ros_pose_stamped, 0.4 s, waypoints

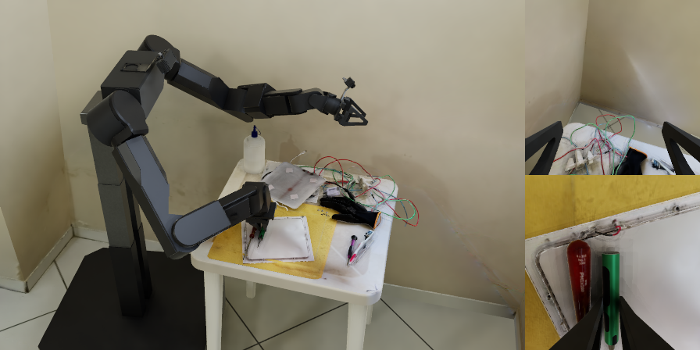R 391 -95 27, 12 18 -98, 99 -10 10, 16. L 693 167 303, 94 -9 -33, 0 -97 26, 99. Camera 550 -1547 1232, -9 82 -56, 99 11 0
right_pose: {position: {x: 0.3915, y: -0.0945, z: 0.0269}, orientation: {x: -0.733, y: -0.671, z: -0.105, w: 0.029}}
right_gripper: {position: 0.0158}
left_pose: {position: {x: 0.6933, y: 0.1667, z: 0.3026}, orientation: {x: 0.813, y: 0.075, z: 0.567, w: 0.107}}
left_gripper: {position: 0.0994}

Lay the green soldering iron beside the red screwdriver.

right_pose: {position: {x: 0.3976, y: -0.0982, z: 0.0245}, orientation: {x: -0.737, y: -0.668, z: -0.103, w: 0.021}}
right_gripper: {position: 0.0000}
left_pose: {position: {x: 0.6932, y: 0.1668, z: 0.3025}, orientation: {x: 0.813, y: 0.075, z: 0.568, w: 0.107}}
